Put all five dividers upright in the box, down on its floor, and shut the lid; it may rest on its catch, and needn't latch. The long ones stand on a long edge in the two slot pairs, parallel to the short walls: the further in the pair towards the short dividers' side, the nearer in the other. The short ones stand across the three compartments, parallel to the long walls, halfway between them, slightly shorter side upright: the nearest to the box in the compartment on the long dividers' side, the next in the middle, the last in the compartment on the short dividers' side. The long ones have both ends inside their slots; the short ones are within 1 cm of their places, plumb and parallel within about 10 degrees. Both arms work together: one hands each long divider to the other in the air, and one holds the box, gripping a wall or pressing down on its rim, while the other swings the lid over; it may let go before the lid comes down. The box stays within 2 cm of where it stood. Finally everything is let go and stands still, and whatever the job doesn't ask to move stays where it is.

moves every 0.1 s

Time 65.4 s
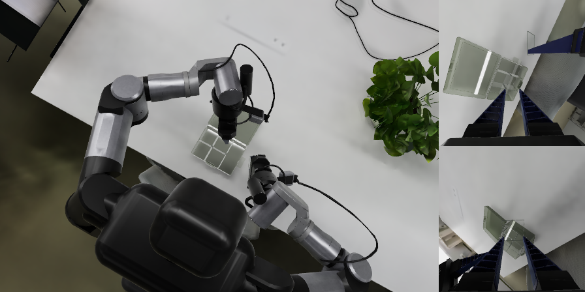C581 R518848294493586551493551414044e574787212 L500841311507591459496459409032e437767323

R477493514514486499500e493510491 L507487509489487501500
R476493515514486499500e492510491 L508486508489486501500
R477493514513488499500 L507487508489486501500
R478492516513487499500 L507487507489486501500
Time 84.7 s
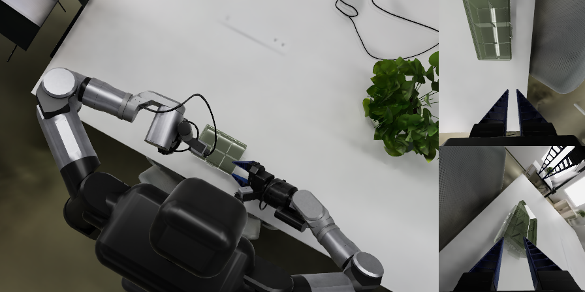C581 R502855289423547543508441580045e580778211 L458835309500600500451500413020e399751323

R493503483
R495507489
R496512493
R498512496
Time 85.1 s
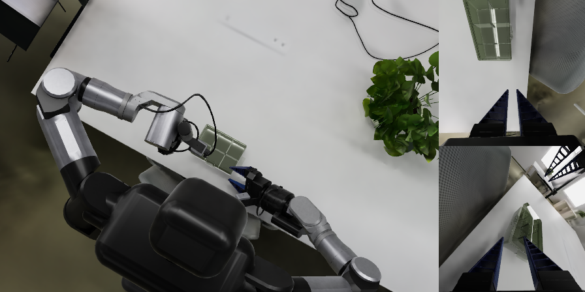C581 R501858286423547543509441580046e579780207 L458835309500600500451500413020e399751323

R500511496
R508499496
R514488496
R517484498
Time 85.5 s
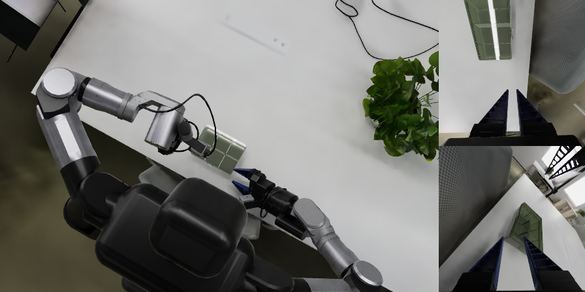C581 R504857284423547543509441580046e580779205 L458835309500600500451500413020e399751323

R514485499
R513488500
R510490499
R508492499
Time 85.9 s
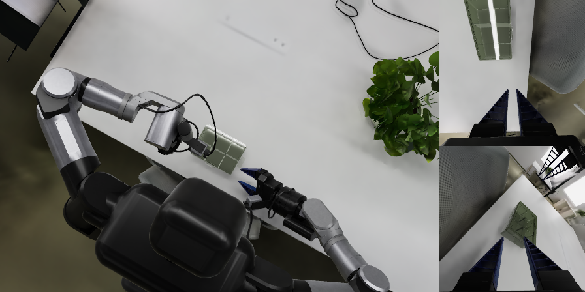C581 R510853284423547543509441580046e582775203 L458835309500600500451500413020e399751323

R506493500
R505494500
R505494500
R505495500
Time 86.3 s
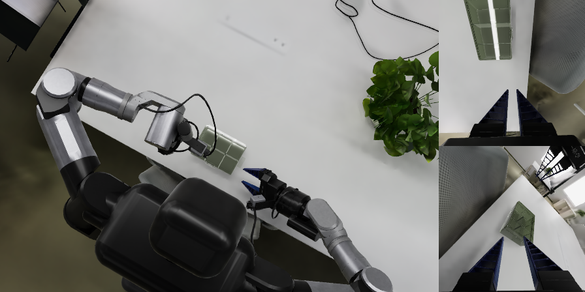C581 R512851284423547543509441580046e583773203 L458835309500600500451500413020e399751323

R504495500
R504495499
R502496499
R500498500
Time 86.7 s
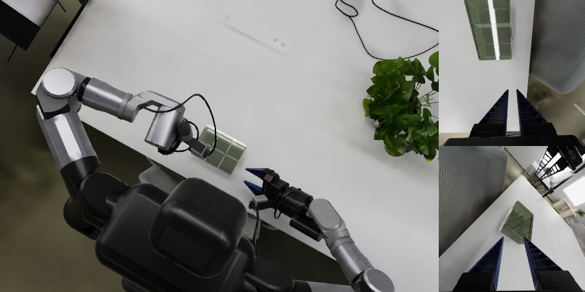C581 R513850284423547543509441580046e583772202 L458835309500600500451500413020e399751323

hold
hold
hold
hold
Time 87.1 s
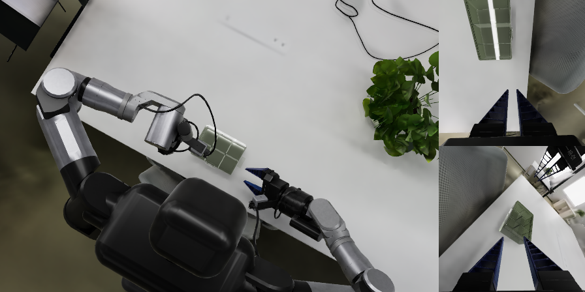C581 R513850284423547543509441580046e583772202 L458835309500600500451500413020e399751323

hold
hold
hold
hold
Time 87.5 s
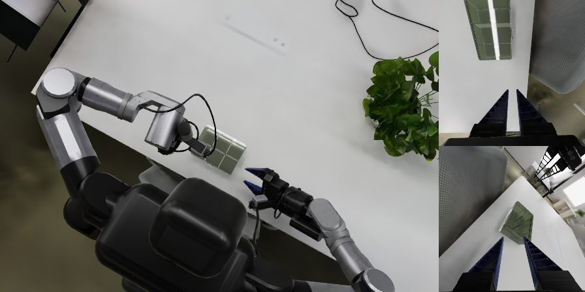C581 R513850284423547543509441580046e583772202 L458835309500600500451500413020e399751323

hold
hold
hold
hold
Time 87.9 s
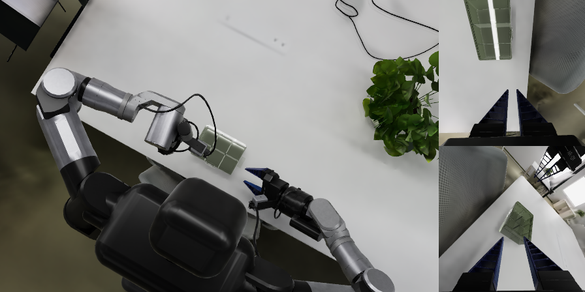C581 R513850284423547543509441580046e583772202 L458835309500600500451500413020e399751323

done
